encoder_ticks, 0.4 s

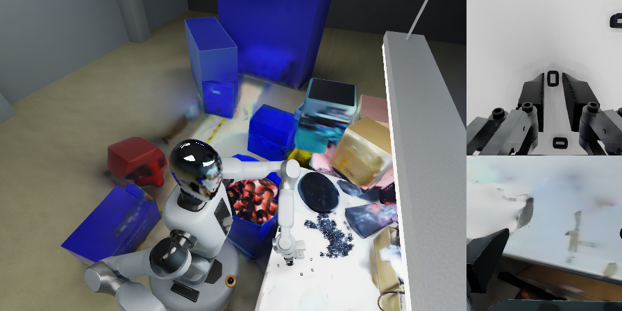R joints -119 72 71 135 26 -28 -32, 300 -337 179, 80 21 -57, 24 -97 -1, 98. L joints -13 -55 79 -103 -146 -13 -71, 429 129 12, 23 11 -97, 42 -91 0, 19. Camera 309 -410 1347, -26 64 -72, 93 38 0
691,2871,2854,3588,2338,1728,1681,98,1898,1417,2950,880,382,1898,1243,19

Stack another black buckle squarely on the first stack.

691,2871,2854,3588,2338,1728,1681,98,1897,1417,2953,880,383,1897,1248,4
